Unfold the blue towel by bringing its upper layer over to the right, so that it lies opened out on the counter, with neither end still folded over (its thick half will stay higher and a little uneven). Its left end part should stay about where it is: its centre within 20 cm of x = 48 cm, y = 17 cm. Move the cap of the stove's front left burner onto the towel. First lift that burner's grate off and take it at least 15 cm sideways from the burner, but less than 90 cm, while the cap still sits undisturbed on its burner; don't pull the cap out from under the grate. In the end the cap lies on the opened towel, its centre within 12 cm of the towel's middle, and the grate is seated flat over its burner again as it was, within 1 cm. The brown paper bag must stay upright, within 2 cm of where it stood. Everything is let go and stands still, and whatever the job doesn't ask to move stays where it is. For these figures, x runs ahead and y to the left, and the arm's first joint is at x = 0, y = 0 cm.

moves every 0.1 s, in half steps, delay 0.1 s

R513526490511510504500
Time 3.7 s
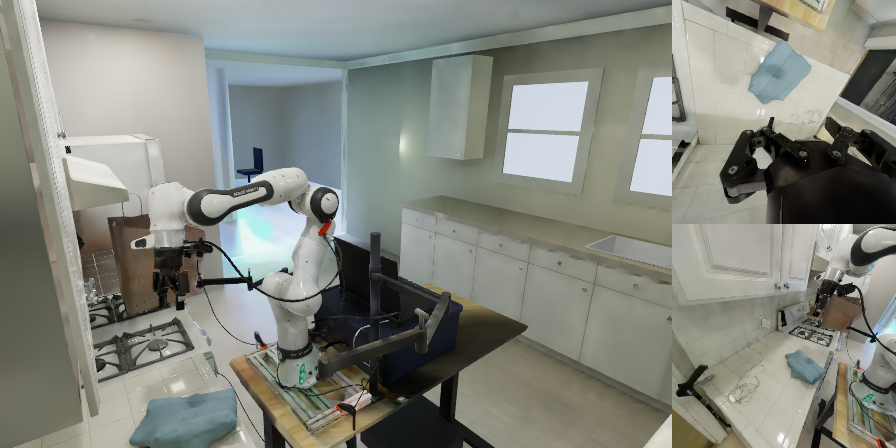C516 R387633486507594468577475442089e479576579

R527550482520518506500
R526554480523520507500
R530564478529524511492
R527570482532528512492
R518558487527524512494
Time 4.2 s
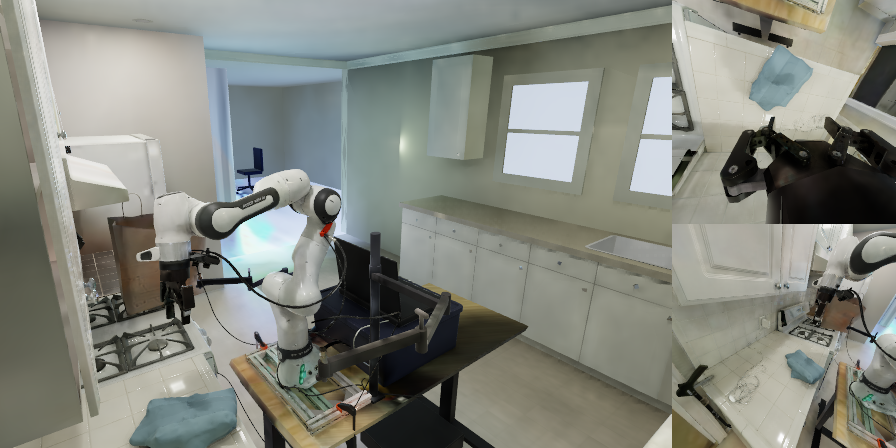C516 R393641482503598478572483433084e480575577

R519562485527526512500
R521566482530528513500
R516556486525526513500
R518562481527526512492
R520566480530528513492
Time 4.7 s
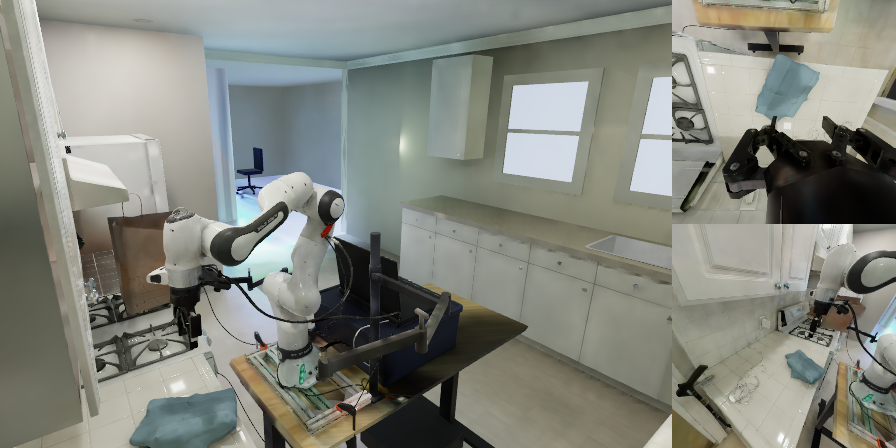C516 R400654478495600497561501421079e481574570

R514554483525524511493
R517560479527526512500
R520566476530528513500
R515552480527524512500
R519556474529526511492
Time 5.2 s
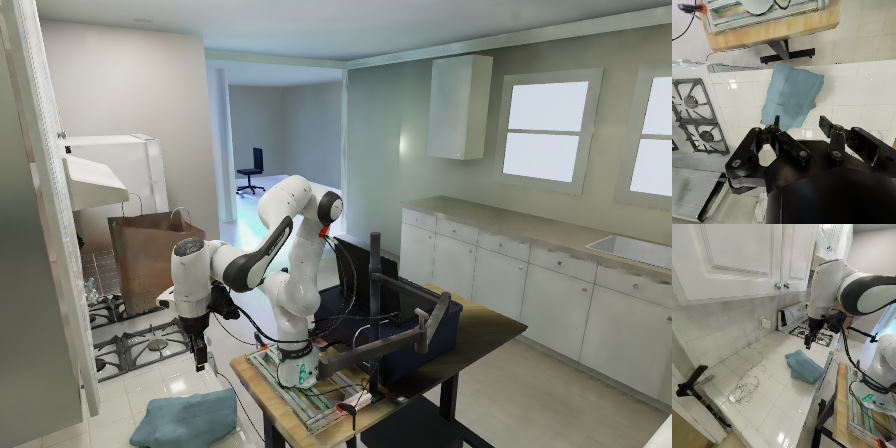C516 R407666475489598516548519414072e477572562

R519558470531528510492
R515546474527524508494
R519550470529526507500
R523556468532528508500
R518544472527526508500
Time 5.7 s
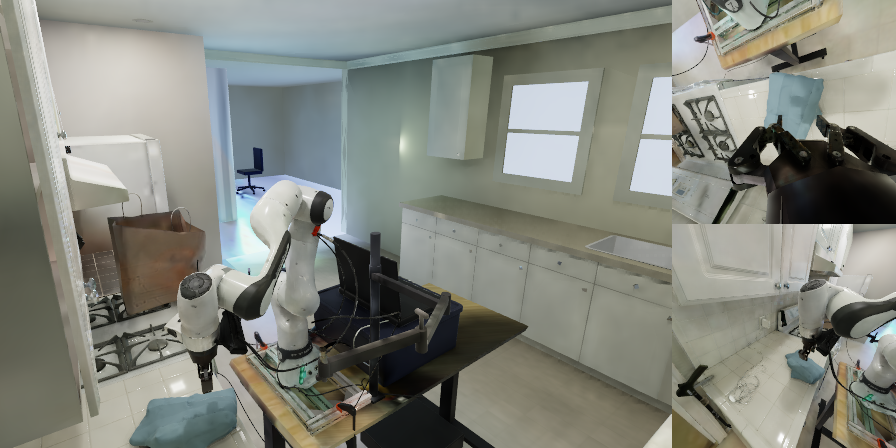C516 R412677471487594531535534413064e469571551

R521554469532526508492
R519554470532528508492
R516548471529526507494
R510548474519518504500
R504544479514512502500
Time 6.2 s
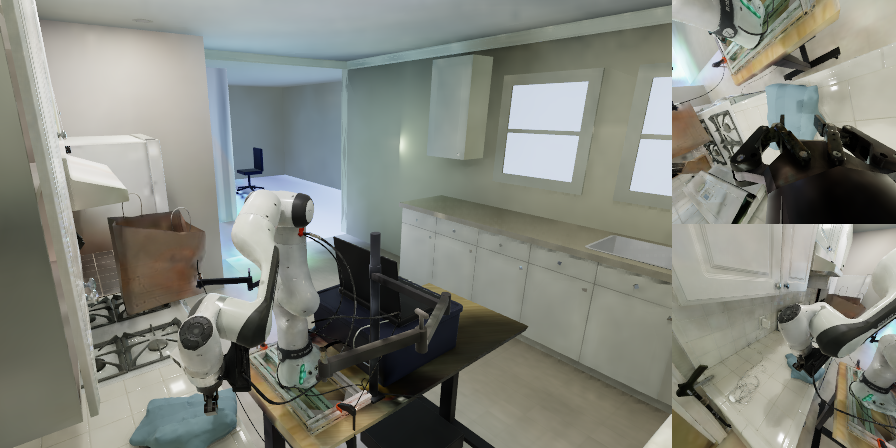C516 R417689467489587549519550416056e454573537

R500536485510508502500
R500528489508504503500
R500520489506502504500
R500514489
R500512489
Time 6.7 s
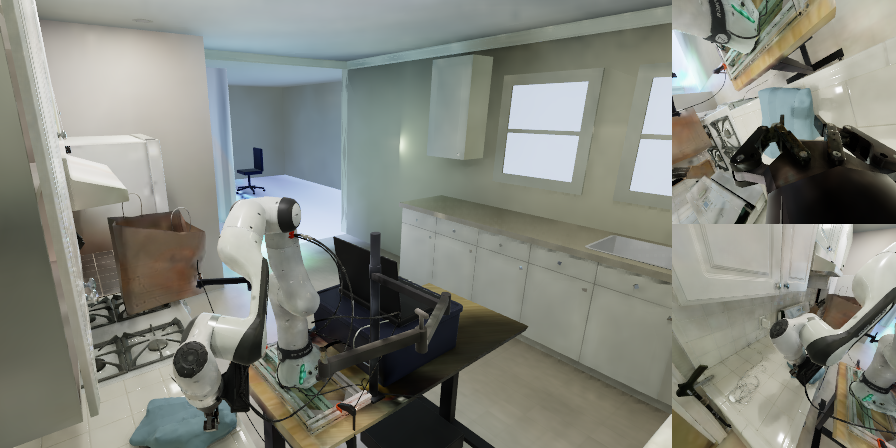C516 R418697466491584553517553417057e446576531

R500512489
R497512488
R497514488
R495508489
R495504489
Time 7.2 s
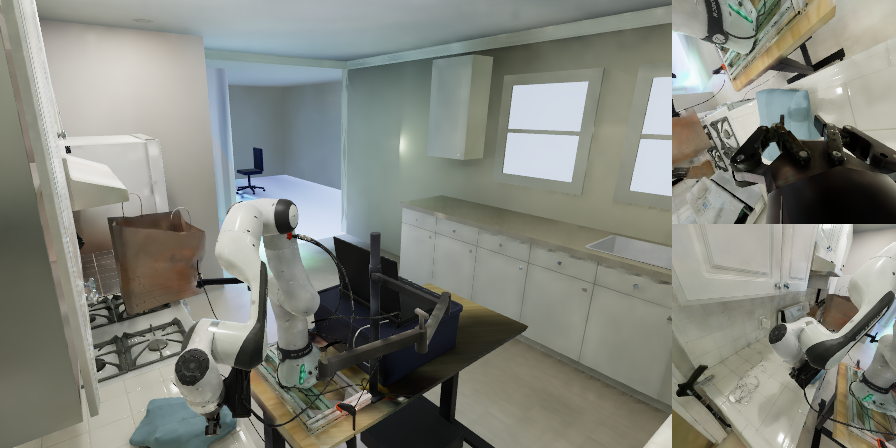C516 R418699466491584553517554418057e444577529

R493500490
R493498490
R493496490
R493496490
R496498491
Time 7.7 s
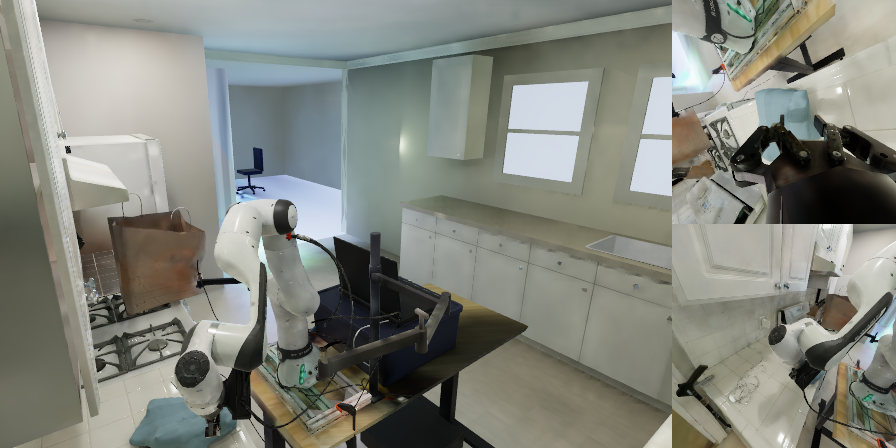C516 R418699466490584553517554418057e444577528

R498498495
hold
hold
hold
R500498504
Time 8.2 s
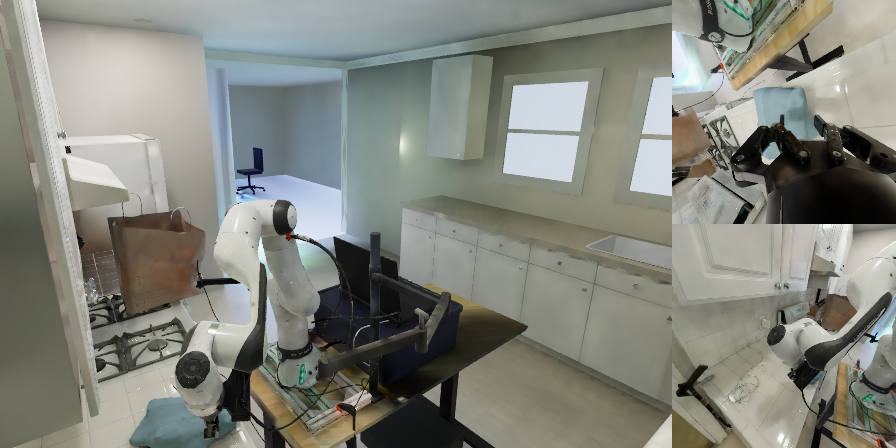C516 R418700464490584553516554417057e443577528

R500498504
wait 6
R501504502
R501510502
R502514504
R502520504
R502524504
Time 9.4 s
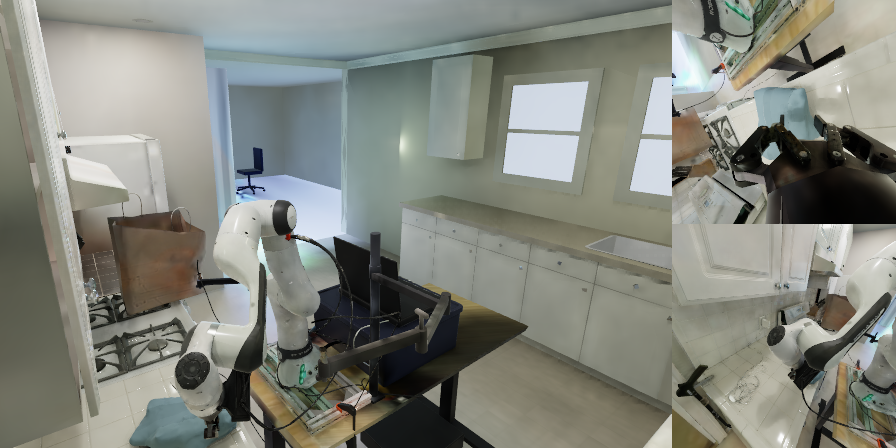C516 R418700465490584554516555418057e443577528

R502526504
R501530502
R502532499
R502532499
R502532499
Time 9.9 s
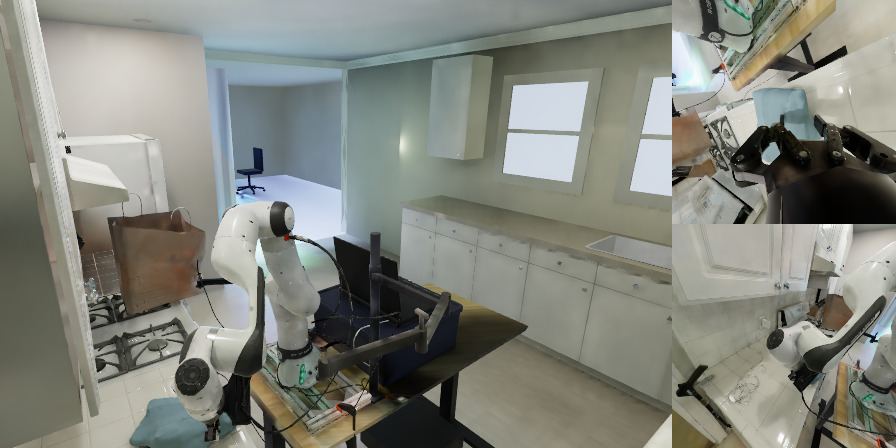C516 R418703466490583555516556419057e441578526

R502532499
R502530499
R502530499
R502532499
R502530499
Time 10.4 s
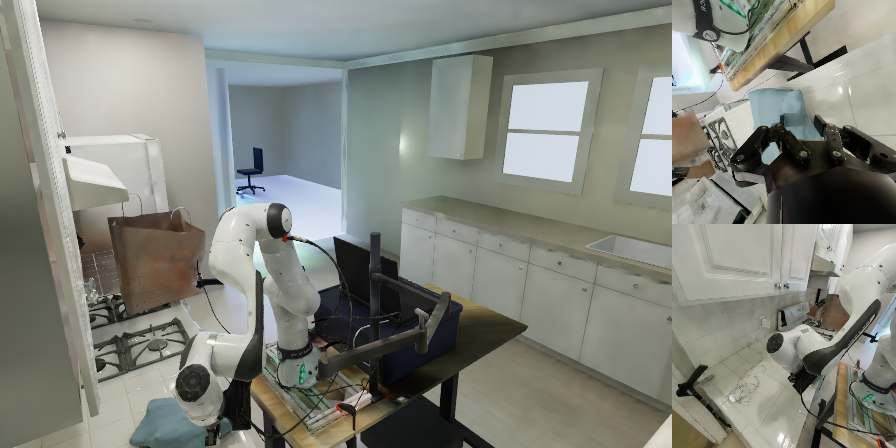C516 R418706466490583555516556419057e440579525

R502532499
R502532499
R502530499
R502524499
R502520499
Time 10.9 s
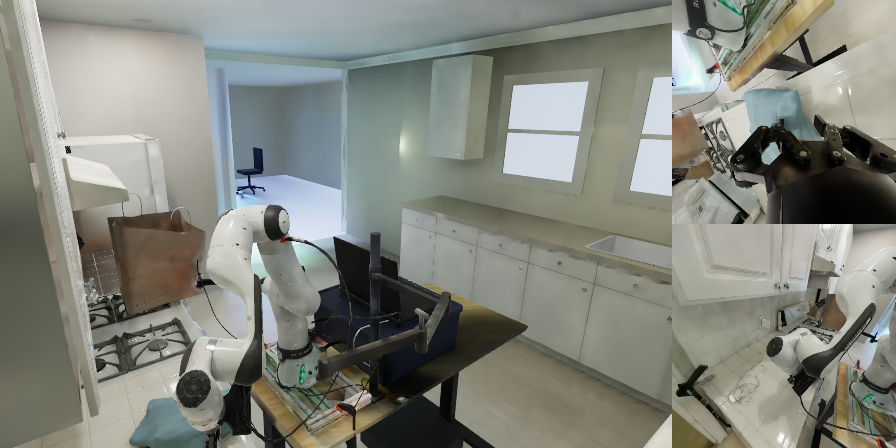C516 R418710466490583555516556419057e438581523

R502514499
R502512499
R502512499
R502512499
R502510499
R500500500500500500500
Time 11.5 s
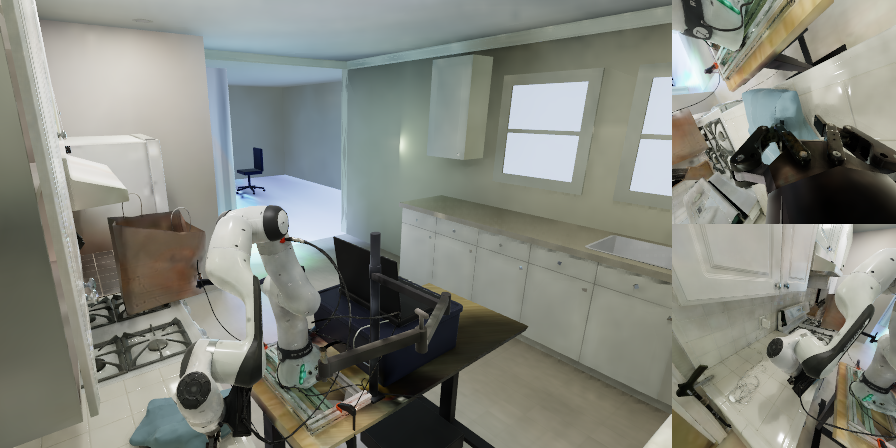C516 R418710466490583555516556419057e438581523

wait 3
R500502500
R500506500
R500506500500500500460
R500506500500500500460
R499506498500500500460
R501514493497500497460
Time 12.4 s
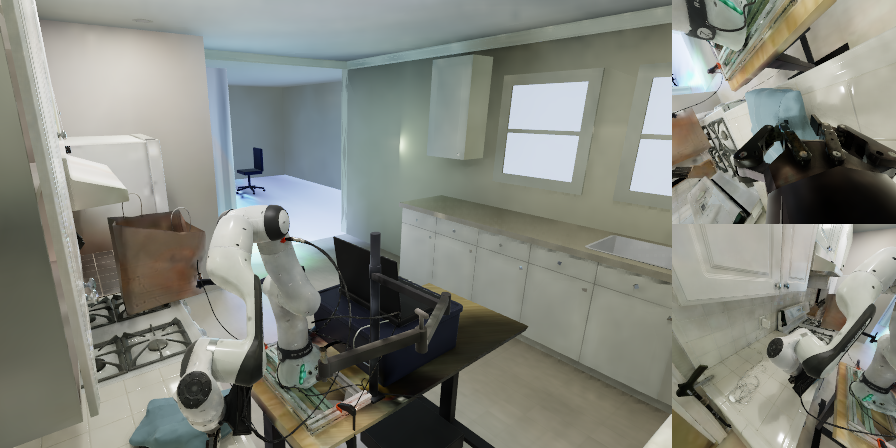C516 R417708467489582556515558420035e438580523

R504522489497500497465
R504524489496500495468
R504524489496500495468
R504524489496500495468
R504524489
R504524489
R504524489
R504524489
R504524489
R504524489
R504524489
R504524489
R504524489
R504524489
R504524489
R504524489
R505494498494498496490
R505466506494496496490
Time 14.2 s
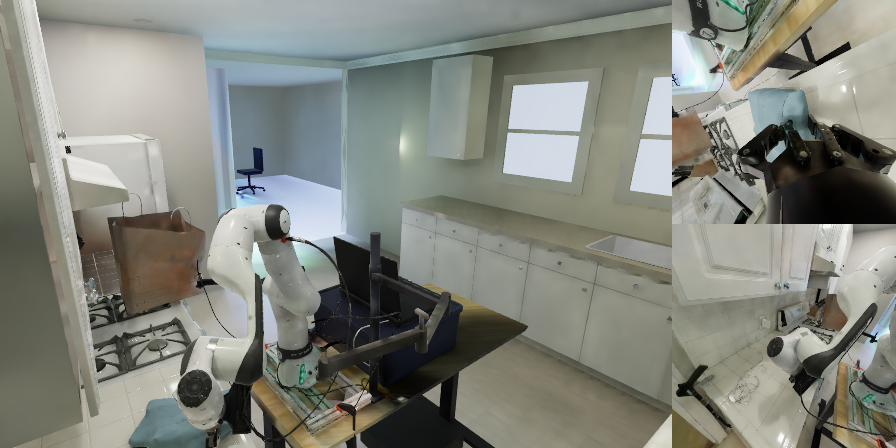C516 R417708467489582556515557419032e440579525

R505438515491496495490
R505412526493494494490
R504394538493494494471
R502384545494494496473
R500374550489486494474
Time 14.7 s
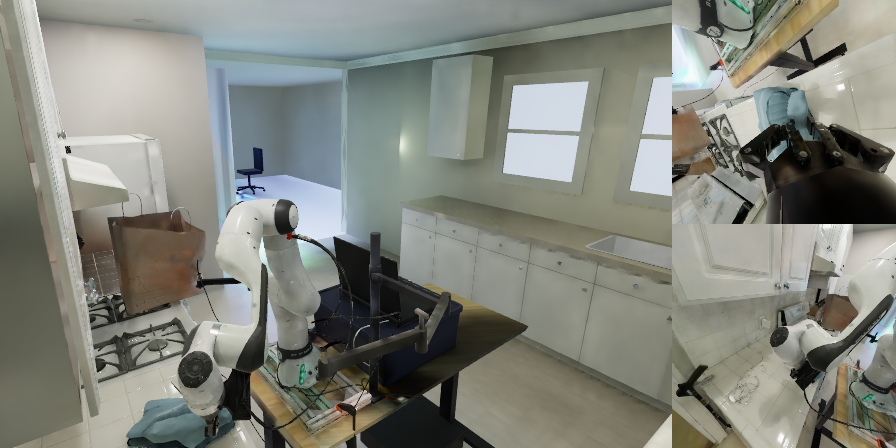C516 R416697467487585552518553417026e448576532

R499368551485478491474
R490366557480470489490
R482368563475464489490
R471388568469466485490
R465408568461468482490
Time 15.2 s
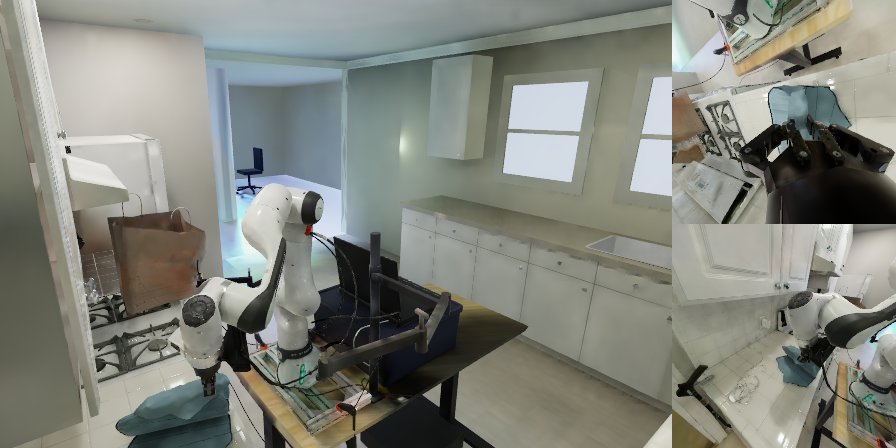C516 R412675473484591539534542416026e466571549

R457436571458470479490
R454458573457472477490
R471478557469478483490
R475492557466484482490
R477500556462488479490
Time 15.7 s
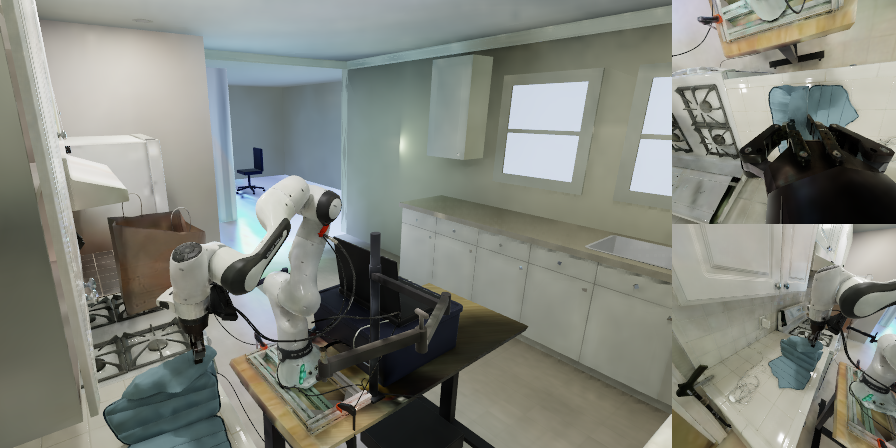C516 R401666485491598516549518415026e479573567

R472510565456492476490
R467514574454494475490
R479510557463496481490
R481516555463496481490
R478518554461496480490
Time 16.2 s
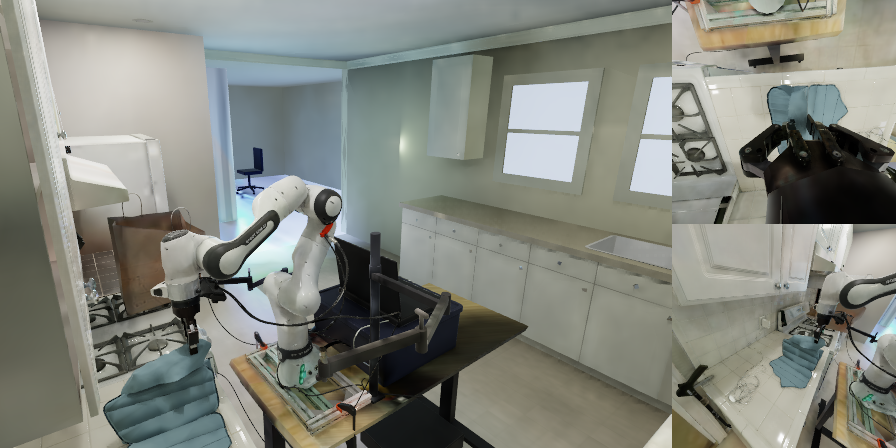C516 R394669498505600493551492414026e480575576

R483514540467496484490
R477522547466498482490
R474528549463498481490
R478524538469498483490
R472534541466498482490
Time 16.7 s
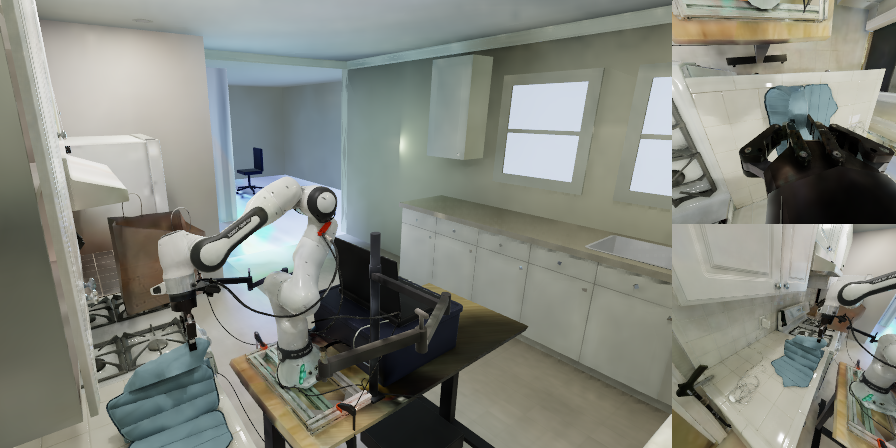C516 R389675508517595473549468419025e478576580

R468544541462498479490
R472536530469498483490
R471546533466498482490
R469548529463498481490
R471534519469498485490
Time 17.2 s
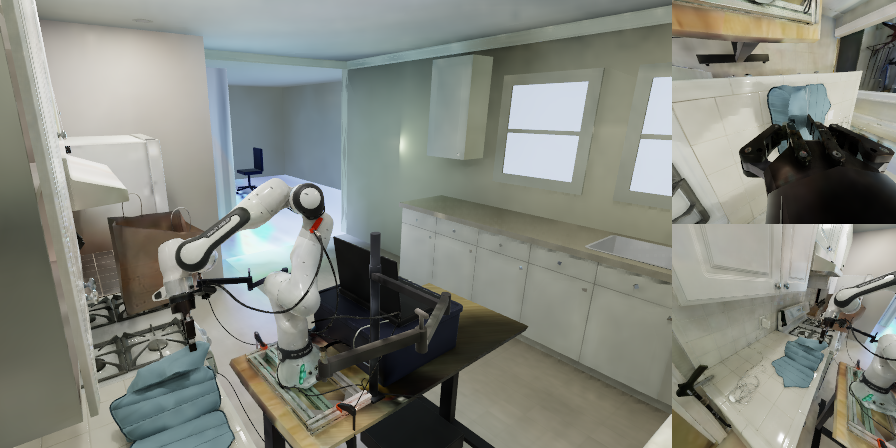C516 R386682516527586457544449426025e471574579

R469534518471498484490
R470528511471496484490
R471524509470496483490
R472516506479496487490
R472514506482496488490
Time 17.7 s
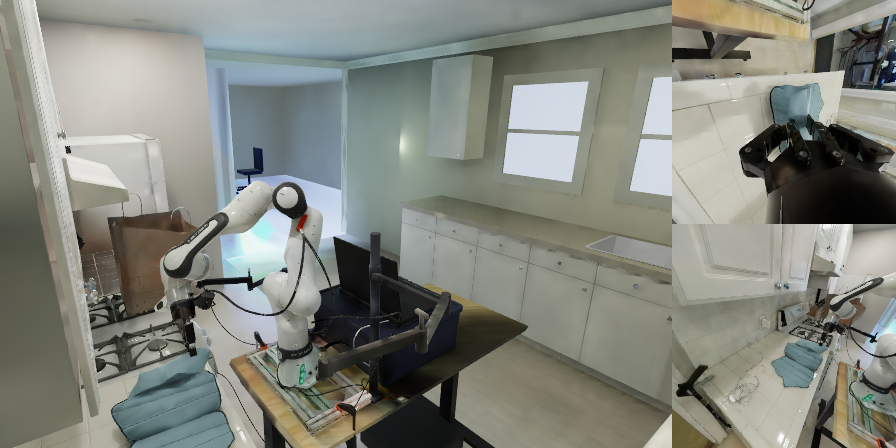C516 R384691521535573441537432437025e457572574

R475510502483494490490
R477506502481496491490
R477508503482496493490
R479508503484496494490
R478508501484496494490
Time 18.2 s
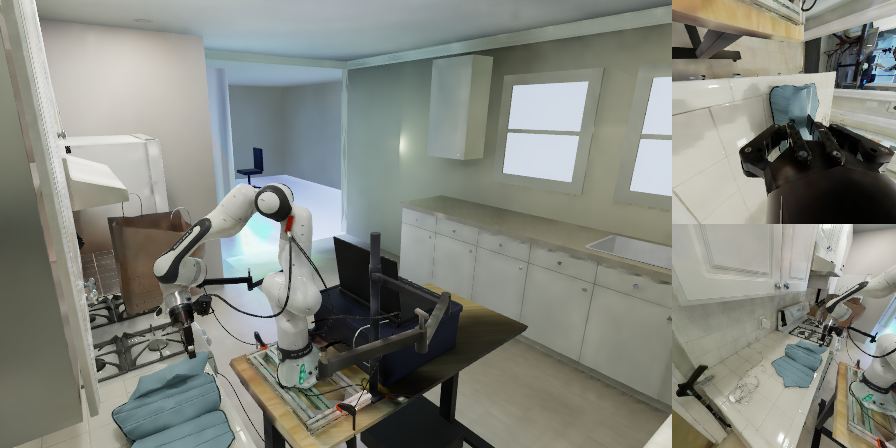C516 R383694522539566436533425443025e447572566

R478510501484498494490
R480510500488498497490
R482508499490498498490
R483506497494498501490
R485502496
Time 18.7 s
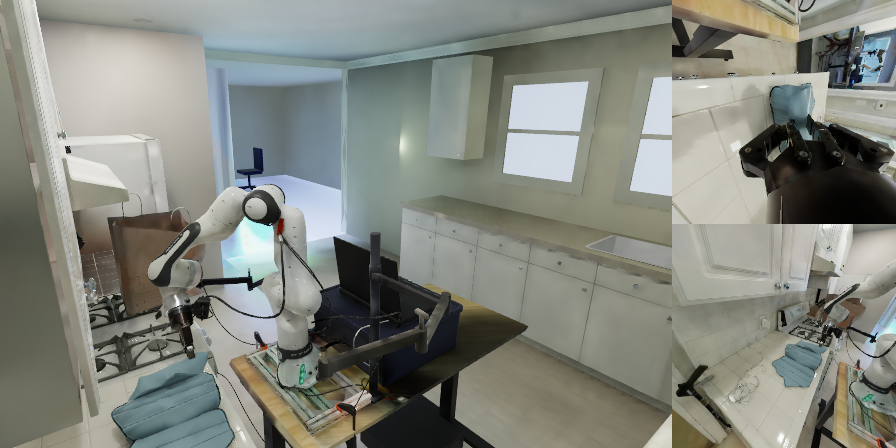C516 R381696523541561433531421447025e441573560

R487498495
R489496494
R489496494
R491496495
R492496497
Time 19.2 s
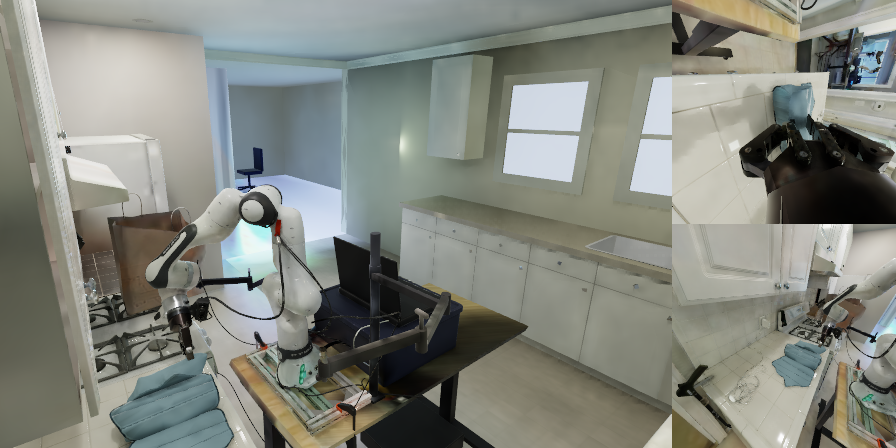C516 R380696523542560432531420448025e439573558

R497496497
R499496498
R502494499
R502496499
R502496499
R502496499
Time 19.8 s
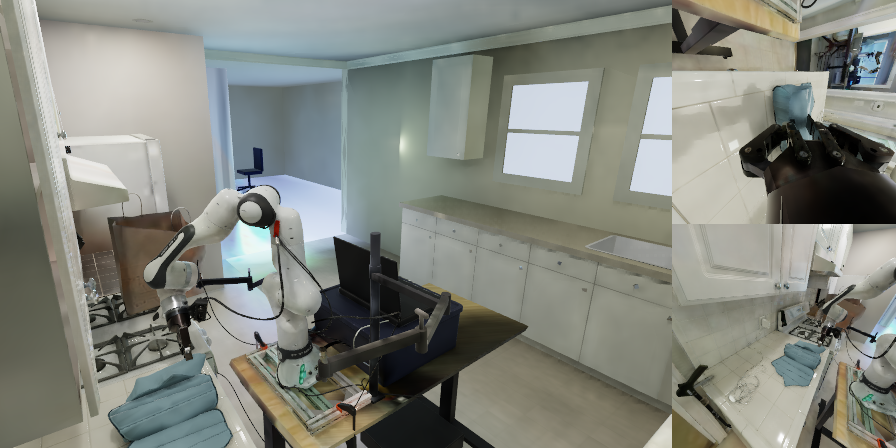C516 R380696522542560432531420449025e438573557

R502496499
R502496499
R502496499
R502496499
R502496499
R502496499
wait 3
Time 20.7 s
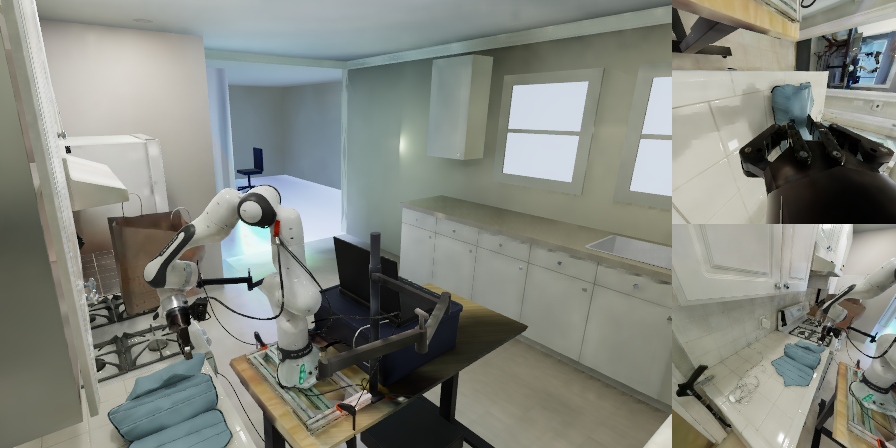C516 R380696522542560432532420449025e438573558

hold
hold
R503502501
R503502501502500499530
R503502501502500499530
R503502501502500499530
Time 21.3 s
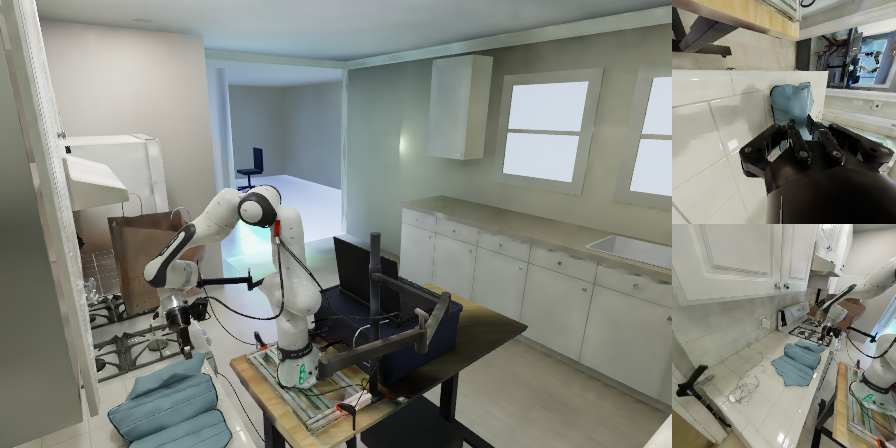C516 R380696522541560431532420449033e438573558

R503502501502500499522
R503502501502500499512
hold
hold
hold
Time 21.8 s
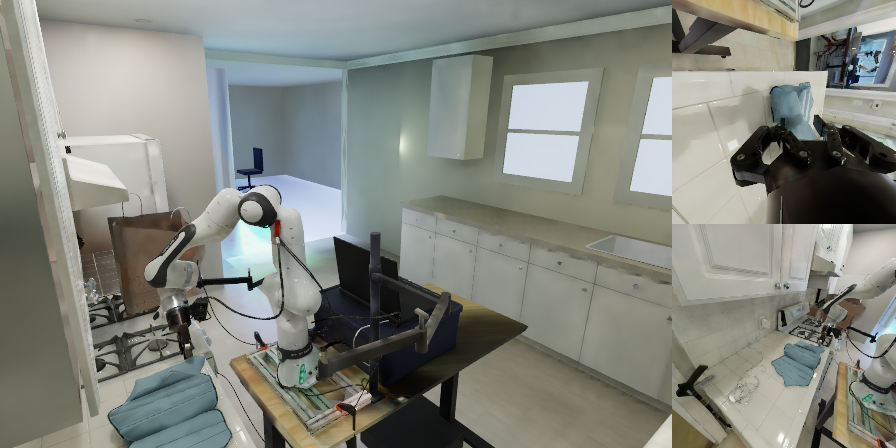C516 R380696522542560431531420449055e438573558

hold
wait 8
R485484520
R472468541
R453460562504498505492
R442456576510498507492
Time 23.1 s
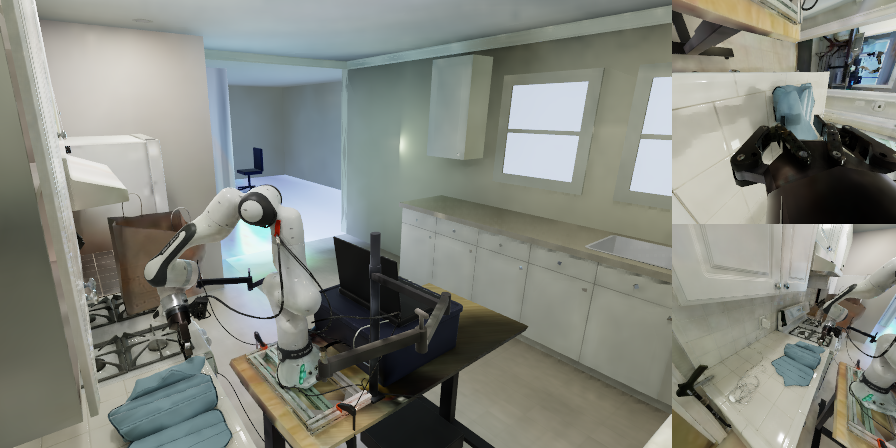C516 R378694526541562433533422447053e439573559

R440458577512498508494
R437466576515496509489
R437472574517494510489
R435478575522494510491
R449486558518496507500
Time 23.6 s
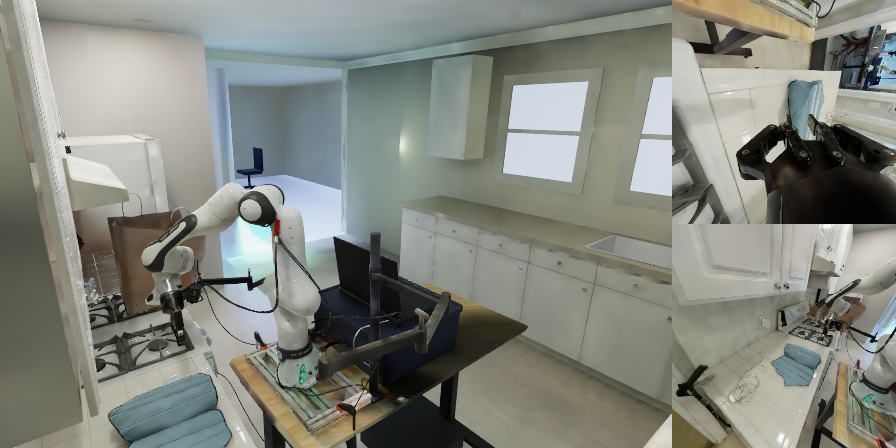C516 R368689538536571439539429441035e439573560

R444494562518496507489
R441500568522494510489
R432504578525494511491
R443506565521494508500
R440512566523496507492
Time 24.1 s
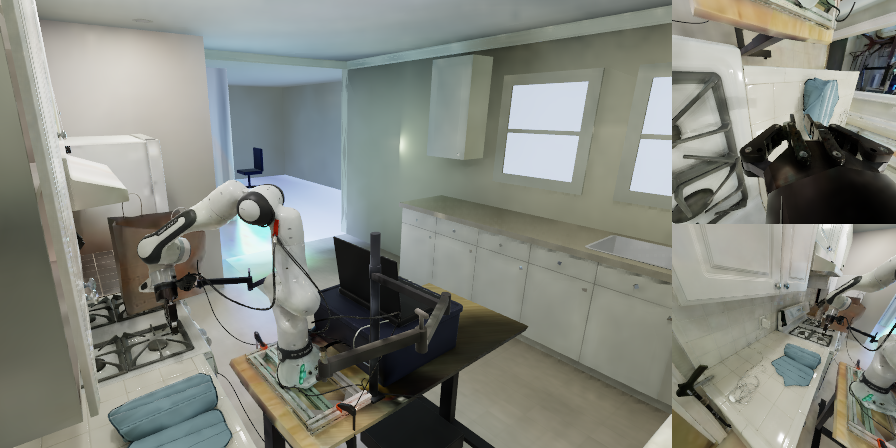C516 R357687550530581450546442433024e438573560

R438522571526494510492
R432526578527494512494
R431536581530496513500
R430542584530496513500
R437544576527494512500
